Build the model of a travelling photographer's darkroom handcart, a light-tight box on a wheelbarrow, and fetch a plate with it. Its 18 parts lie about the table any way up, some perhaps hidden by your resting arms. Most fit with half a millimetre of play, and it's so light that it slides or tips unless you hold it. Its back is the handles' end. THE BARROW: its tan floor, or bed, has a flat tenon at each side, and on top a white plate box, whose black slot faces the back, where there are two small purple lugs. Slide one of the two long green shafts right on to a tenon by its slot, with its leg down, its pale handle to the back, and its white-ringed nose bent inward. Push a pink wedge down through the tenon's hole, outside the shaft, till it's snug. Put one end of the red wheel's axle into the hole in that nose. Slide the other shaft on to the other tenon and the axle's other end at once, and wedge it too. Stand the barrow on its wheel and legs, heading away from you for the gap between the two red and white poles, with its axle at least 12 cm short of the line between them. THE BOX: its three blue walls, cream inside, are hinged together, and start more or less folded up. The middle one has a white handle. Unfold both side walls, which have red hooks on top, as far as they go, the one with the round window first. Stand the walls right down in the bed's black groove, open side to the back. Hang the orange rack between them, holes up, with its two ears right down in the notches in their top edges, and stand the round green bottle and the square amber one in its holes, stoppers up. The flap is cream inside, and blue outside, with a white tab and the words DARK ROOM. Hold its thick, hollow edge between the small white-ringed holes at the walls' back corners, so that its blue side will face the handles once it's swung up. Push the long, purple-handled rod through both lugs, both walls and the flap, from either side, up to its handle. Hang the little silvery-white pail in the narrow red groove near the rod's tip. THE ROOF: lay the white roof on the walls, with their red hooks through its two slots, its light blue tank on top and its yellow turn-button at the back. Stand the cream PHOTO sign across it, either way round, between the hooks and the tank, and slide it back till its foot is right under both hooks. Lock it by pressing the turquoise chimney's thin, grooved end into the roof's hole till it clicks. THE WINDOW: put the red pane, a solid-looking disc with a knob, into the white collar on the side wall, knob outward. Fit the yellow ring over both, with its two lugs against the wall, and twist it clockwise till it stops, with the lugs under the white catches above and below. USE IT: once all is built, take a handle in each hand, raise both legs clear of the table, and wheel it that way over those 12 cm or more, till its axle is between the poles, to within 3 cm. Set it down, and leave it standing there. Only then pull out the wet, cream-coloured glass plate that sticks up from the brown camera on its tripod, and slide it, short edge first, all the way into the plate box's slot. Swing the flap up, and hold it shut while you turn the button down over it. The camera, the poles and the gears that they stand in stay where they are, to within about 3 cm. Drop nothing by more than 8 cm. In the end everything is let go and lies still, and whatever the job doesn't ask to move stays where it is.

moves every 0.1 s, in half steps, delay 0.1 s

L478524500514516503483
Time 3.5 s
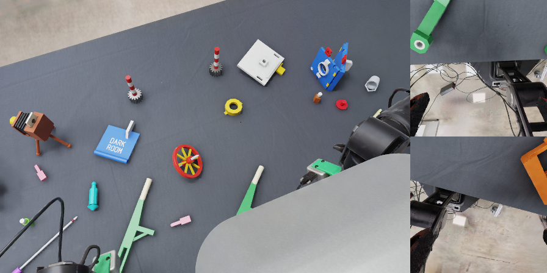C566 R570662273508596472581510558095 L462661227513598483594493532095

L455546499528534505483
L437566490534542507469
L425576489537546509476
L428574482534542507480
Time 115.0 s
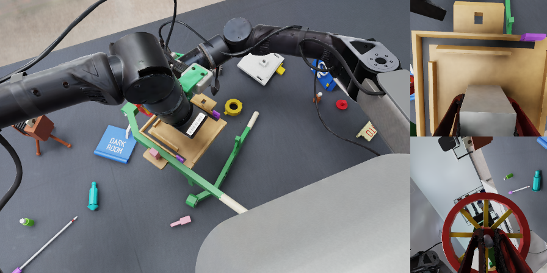C566 R465640335414525456540587472006 L487633312514597519581500441032

hold
hold
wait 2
R499500497497500501514
R499500497499500502512
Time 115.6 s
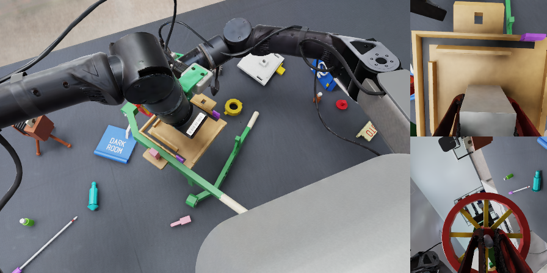C566 R465640335414525456540587472007 L487633312514597519581500441032

R500500500500500500508
hold
hold
hold
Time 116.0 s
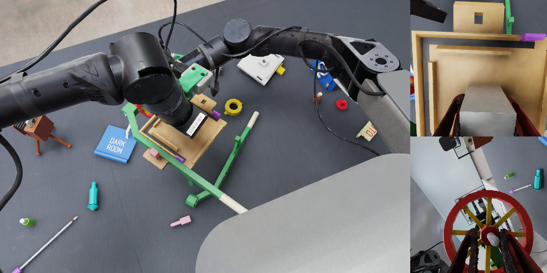C566 R465640334414524456540587471017 L487633312514597519581499441032

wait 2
R520490510
R539482520
R556494533506504500500
R561504542510510502500
R556536533525516503505
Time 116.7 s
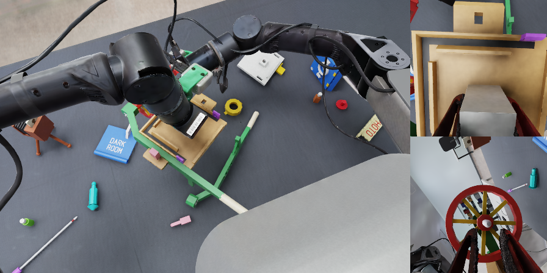C566 R472639337413525457539588472017 L487633312514597519581499441032

R552562527536520506505
R554572511545516507507
R556574501546512508505
R559558498550510509506
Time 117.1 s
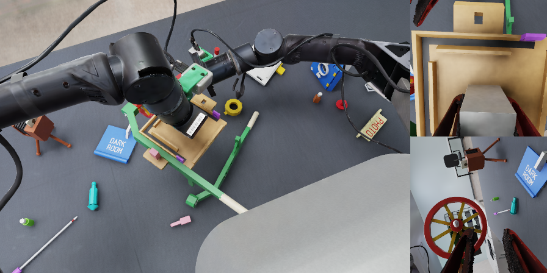C566 R480648341408529475531595495024 L487633312514597519581499441032

R562550497550510509500
R566540492551508508506
R568536491552508506500
R571534485552508504506
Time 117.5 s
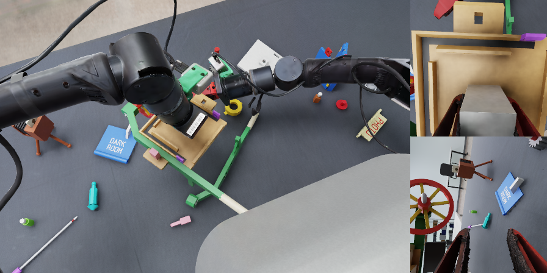C566 R489656340405529489525593526030 L487633312514597519581499441032

R572536482551508503500
R576540472551508501506
R575542468551508497500
R576544462551508492500
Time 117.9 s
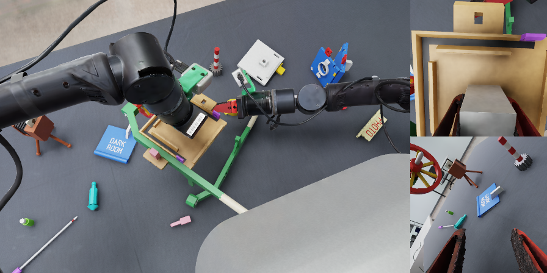C566 R503663336404526507524573564038 L487633312514597519581499441032

R576540462547510491500
R570538461545512490500
R566536464550510488500
R554538468548512489500
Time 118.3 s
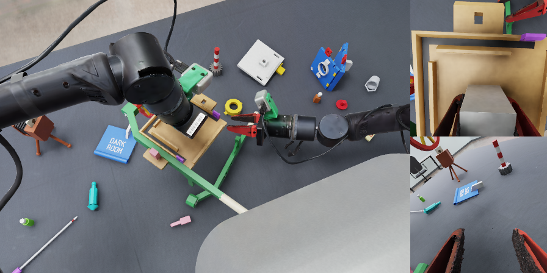C566 R516670329406525523532543584040 L487633312514597519581499441032

R547538474549514490500
R535544477543516494500
R526548478538516496500
R512544477529512499500
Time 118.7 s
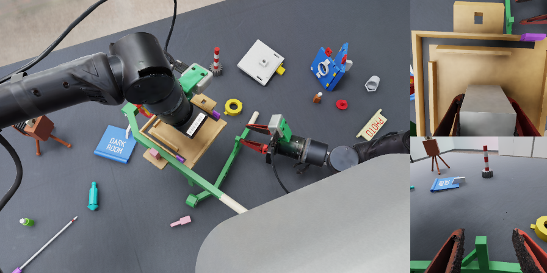C566 R525677325411519541543509590040 L487633312514597519581499441032

R500538474516508502500
R496520483506504502500
R497510492
hold
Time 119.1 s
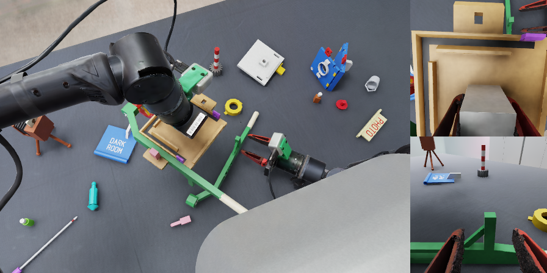C566 R525682322413514547548500588040 L487633312514597519581499441032

hold
hold
R480500513
R461500527502498501500
R451498530502498501493
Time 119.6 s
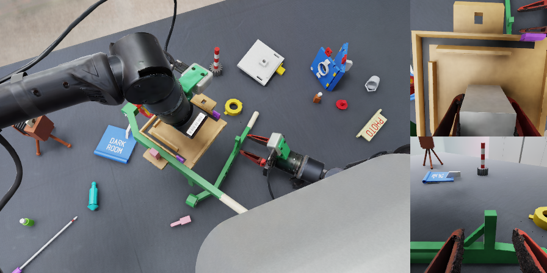C566 R524683323413514547548500588040 L487633312514597519581499441032

R453500526502498501493
R466500514500498500493
R477500510
R488500504
